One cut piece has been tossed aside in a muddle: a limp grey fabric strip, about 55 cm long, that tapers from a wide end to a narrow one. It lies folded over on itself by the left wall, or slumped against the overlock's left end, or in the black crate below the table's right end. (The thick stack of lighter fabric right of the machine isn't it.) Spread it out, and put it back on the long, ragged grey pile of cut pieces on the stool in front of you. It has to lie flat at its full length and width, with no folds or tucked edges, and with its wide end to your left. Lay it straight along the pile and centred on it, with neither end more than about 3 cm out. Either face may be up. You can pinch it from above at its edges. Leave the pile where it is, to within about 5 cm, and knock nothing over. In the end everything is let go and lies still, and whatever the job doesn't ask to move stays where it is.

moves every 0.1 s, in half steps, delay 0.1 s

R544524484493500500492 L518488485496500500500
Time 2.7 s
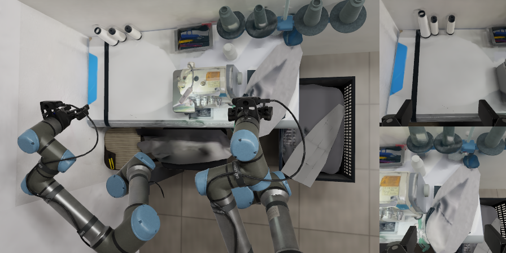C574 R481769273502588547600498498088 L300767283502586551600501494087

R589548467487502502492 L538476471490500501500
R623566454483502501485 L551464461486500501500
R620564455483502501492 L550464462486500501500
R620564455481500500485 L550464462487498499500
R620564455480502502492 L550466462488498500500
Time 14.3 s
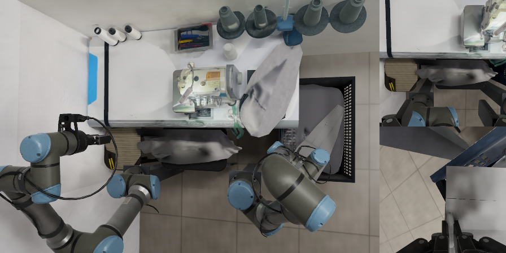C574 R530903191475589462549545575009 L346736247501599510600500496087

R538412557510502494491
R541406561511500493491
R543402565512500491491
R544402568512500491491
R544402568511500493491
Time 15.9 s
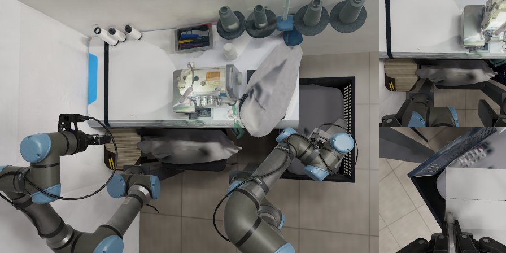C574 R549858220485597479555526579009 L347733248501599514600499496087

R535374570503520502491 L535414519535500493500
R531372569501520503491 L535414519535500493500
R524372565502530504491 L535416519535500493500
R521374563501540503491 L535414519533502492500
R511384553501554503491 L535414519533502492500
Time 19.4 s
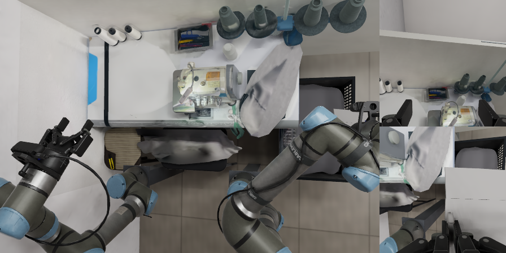C574 R550764245471596505596529497009 L371674262518556581598486489087

hold
hold
hold
hold
hold
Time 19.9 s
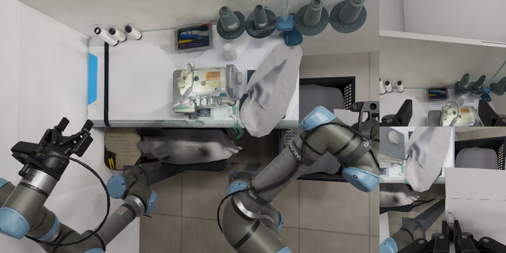C574 R550764245471596505596529497009 L371674262518556581598486489087

hold
R450478505504502500491
R402454509506502501491
R362434514509504501491
R363434512509502501491
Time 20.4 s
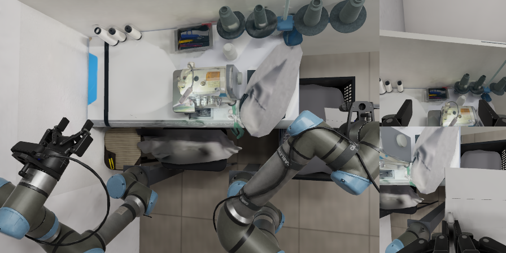C574 R537757247471595508595530497009 L371674262518556581598486489087

R360436513512504500491
R361436511512502500491
R360436513510504499491
R363436512509502501491
R359446510509502501491
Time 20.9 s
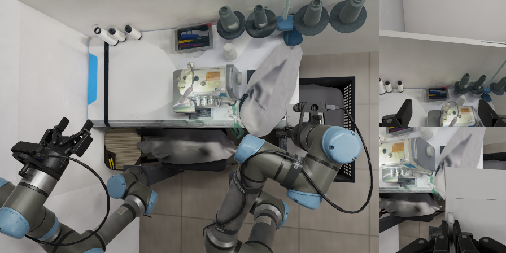C574 R505743250471594516596529497009 L371674262518556581598486489087

R359452507509502501491
R354466504507502500491
R355472502
R351486500
R352494498
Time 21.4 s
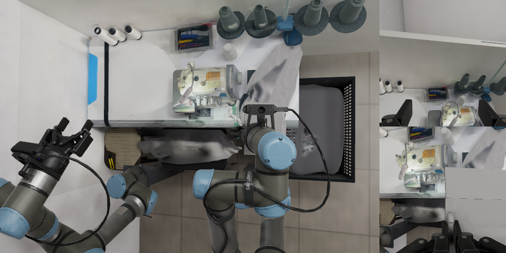C574 R472735251472594521596530498009 L371674262518556581598486489087

R349502496
R349502496
R349504496
R351504496
R370518488
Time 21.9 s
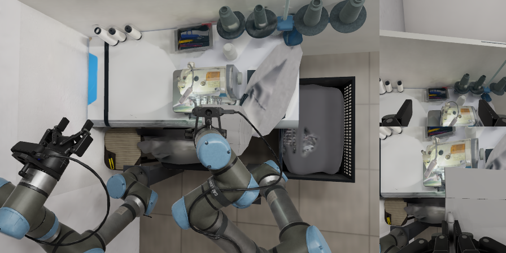C574 R434736251472594521596529498009 L371674262518556581598486489087

R387530482
R420558471
R437572461
R470596449
R485606442499500497491
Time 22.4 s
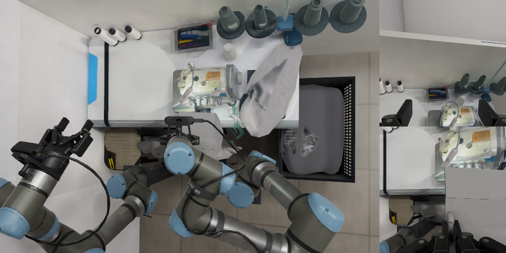C574 R419751243472594521596529498009 L371674262518556581598486489087

R502618438
R500618437
R497616442
R492610447
R477598461
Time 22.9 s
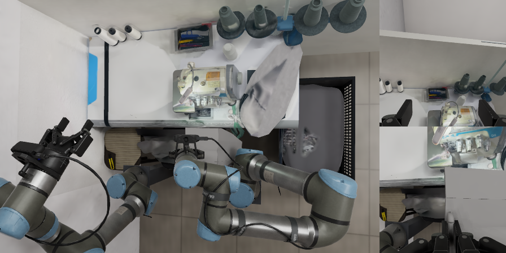C574 R417777229473594521596528498009 L371674262518556581598486489087

R463590471
R444578485
R435574492501500503491
R421574500501500505491
R415580503500500507491
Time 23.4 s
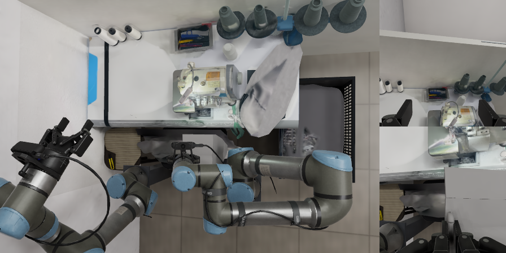C574 R405793227471593521595530498009 L371674262518556581598486489087

R405586504499502509491
R399588505500500512491
R395590505500500512491
R394590507500500512491
R394590507501502510491
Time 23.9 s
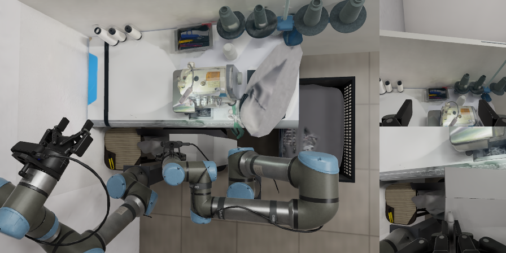C574 R380815228462590521592539498009 L371674262518556581598486489087

R394592507500500512491
R393592509500500512491
R394592507500500512491
R394592507501500510491
R394592507501500510491
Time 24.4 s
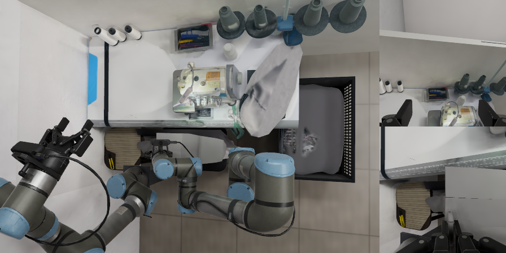C574 R357834229455587522589546498009 L371674262518556581598486489087

R394592507500500512491
R391590508500500512491
R398592507500500512491
R401594506500500512491
R417594507500500512491
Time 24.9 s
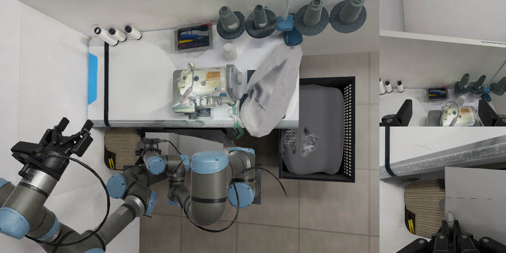C574 R333855231447582522584554499009 L371674262518556581598486489087

R427592506500500512491
R445590507500500512491
R451588504499500509491
R463578504499500506491
R468570502
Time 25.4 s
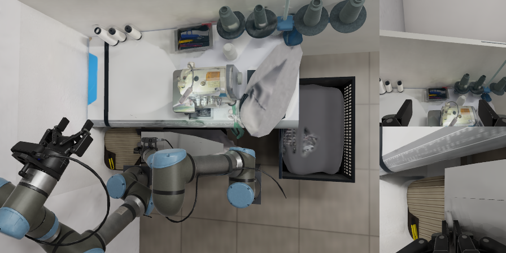C574 R320875232441578522579561499009 L371674262518556581598486489087

R473562503
R471562502
R468556502
R467554501
R478532501
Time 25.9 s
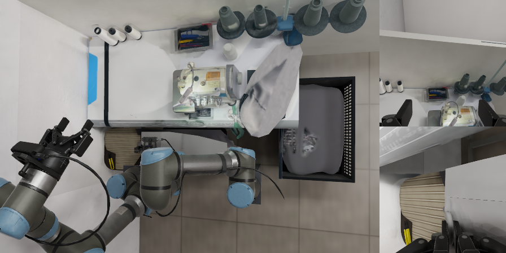C574 R313889232440577522579561499010 L371674262518556581598486489087

R490514501
hold
hold
hold
hold
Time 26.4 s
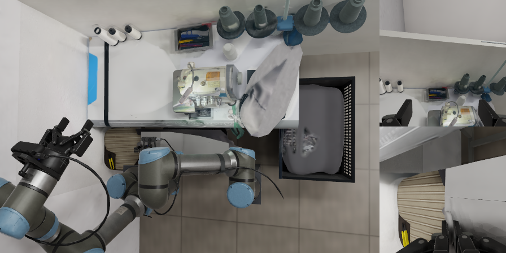C574 R312890232441577522579561499010 L371674262518556581598486489087

hold
hold
hold
hold
hold
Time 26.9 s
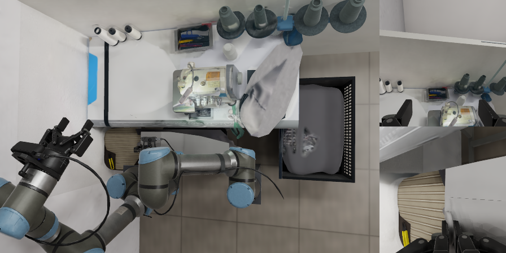C574 R312890232440577522579561498009 L371674262518556581598486489087

hold
hold
hold
hold
hold
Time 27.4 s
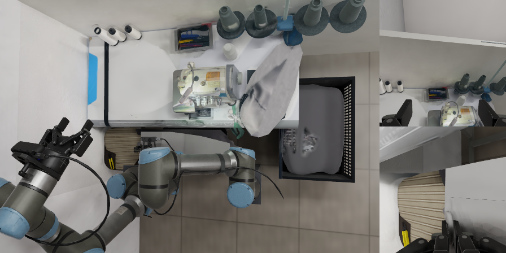C574 R312890232440577522579561498009 L371674262518556581598486489087

hold
hold
hold
hold
hold
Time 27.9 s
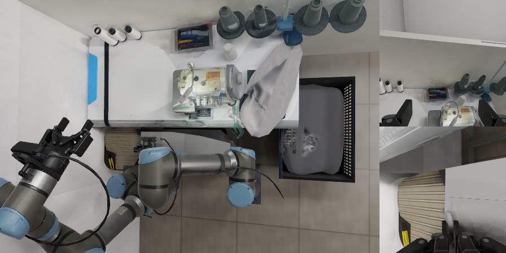C574 R312890232440577522579561498009 L371674262518556581598486489087

hold
hold
hold
hold
hold
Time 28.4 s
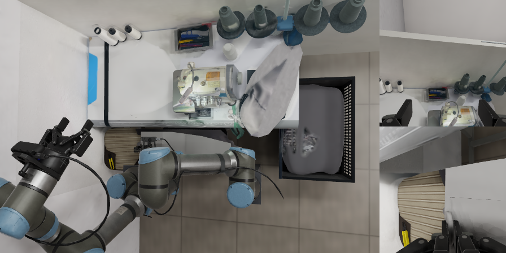C574 R312890232440577522579561498009 L371674262518556581598486489087

hold
hold
hold
hold
hold
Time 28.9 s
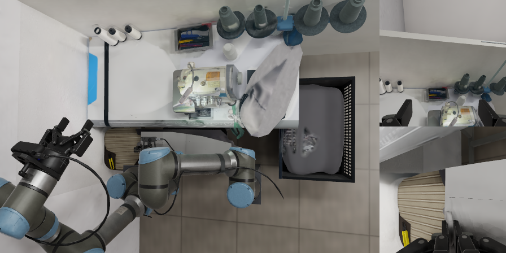C574 R312890232440577522579561498009 L371674262518556581598486489087

hold
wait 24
R497514498502502501491
R490528497
R486540496
R486542496
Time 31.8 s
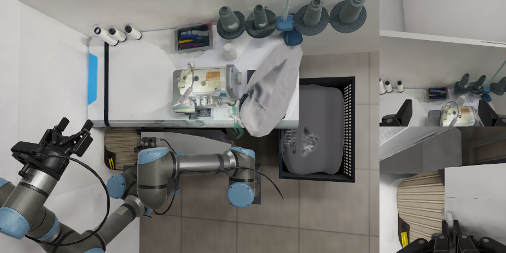C574 R310894232440577523579562498009 L371674262518556581598486489087

R486542496
R486542496500502500491
R490530497
R495520497
R498508499500500500514
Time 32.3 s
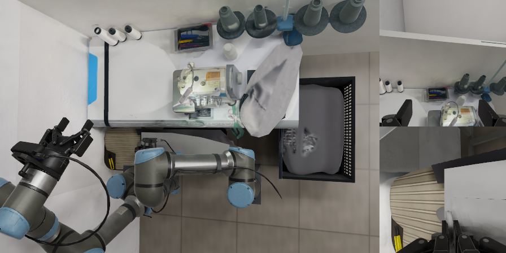C574 R308901231440577523579562497009 L371674262518556581598486489087

R500504500500500500509
R500500500500500500520
R501498498500500500512
R506482497500500500510
R512466495
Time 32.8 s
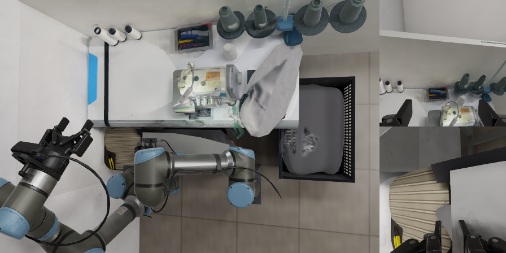C574 R308900231440577523578562497029 L371674262518556581598486489087

R521444492
R527434490
R542418488499500495500
R551414488497500489500
R570402488493498480500
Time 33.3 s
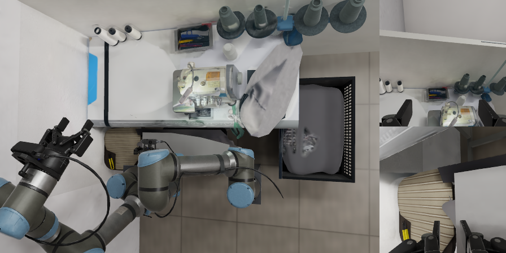C574 R317883229444580522581558497030 L371674262518556581598486489087

R579398489492496474500
R590390488490496471500
R592390489488498470500
R595388489489498468500
R594388491489498468500
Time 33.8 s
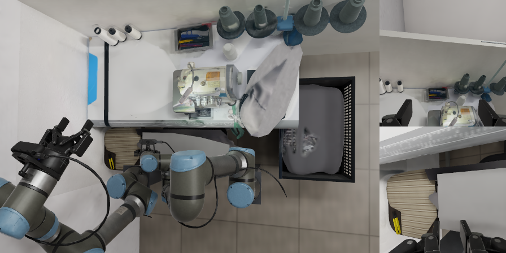C574 R335861227462591515592539494030 L371674262518556581598486489087

R592388489489496468500
R592388489488496470500
R592388489488496470500
R594388491490498471500
R594388491489498468500
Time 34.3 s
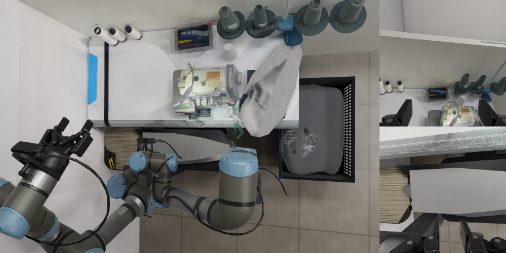C574 R357836224486599505599514495030 L371674262518556581598486489087

R595388489489496468500
R558428492493498480500
R525470496497498494500
hold
hold
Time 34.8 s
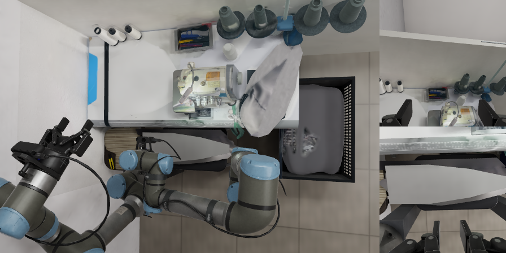C574 R369822223499600500600501496030 L371674262518556581598486489087

hold
hold
hold
hold
hold
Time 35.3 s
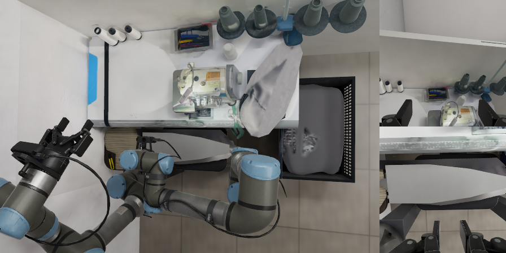C574 R369822223499600500600501496030 L371674262518556581598486489087

hold
hold
hold
hold
hold
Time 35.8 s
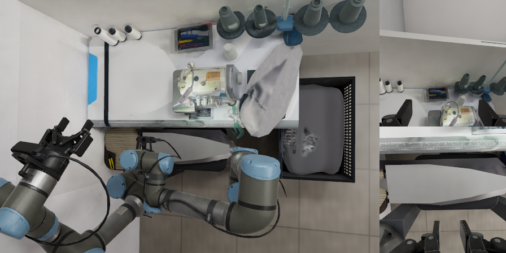C574 R369822223499600500600501496030 L371674262518556581598486489087

hold
hold
hold
hold
hold
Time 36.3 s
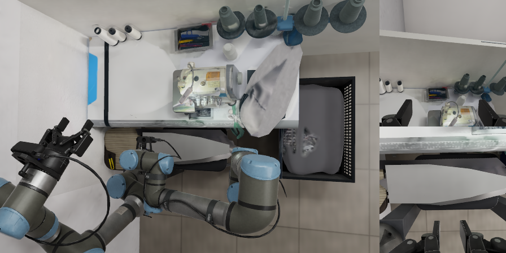C574 R369822223499600500600501496030 L371674262518556581598486489087

done
